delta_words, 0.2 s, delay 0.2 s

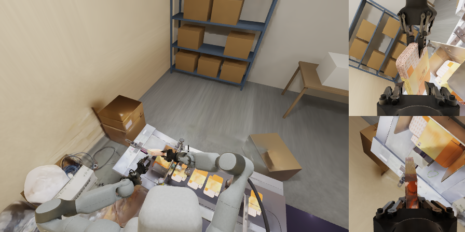R -91 1059 639, -71 52 48, -6 63 -77, 24. L -175 1054 586, 37 33 87, 31 84 -45, 46. Camera 1362, 1 71 70, 100 -1 0

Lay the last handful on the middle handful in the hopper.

R left 1 up 1 away 1 tipaway 18 ccw 13 tipright 13 close 24 L up 6 away 3 tipnear 3 cw 2 tipleft 2 close 1
